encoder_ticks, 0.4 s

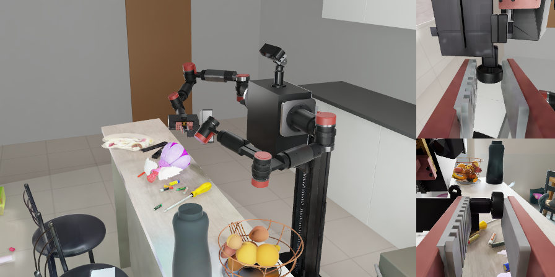R joints -4 43 -10 -103 16 -23 64, 406 -96 199, 20 98 -5, 98 -20 3, 18. L joints 3 75 -9 -83 50 -46 142, 336 -60 205, -17 -89 -42, -12 -41 90, 15. Camera 946 1676 837, -32 -88 -34, -94 34 0
2006,2539,1935,876,2231,1787,2781,18,2080,2902,1950,1106,2616,1525,3659,15

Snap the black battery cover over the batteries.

2006,2539,1935,876,2231,1787,2781,11,2080,2903,1950,1106,2616,1525,3661,30
